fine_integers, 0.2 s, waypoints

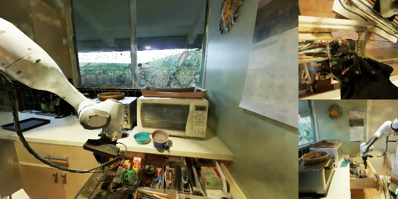R 332 -154 253, -16 15 -98, -33 92 19, 0. Camera 25 -580 689, 86 48 -19, 49 -87 0
33220,-15416,25325,5295,-29520,-2635,0

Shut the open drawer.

30705,-19892,24514,5385,-29833,-2557,43
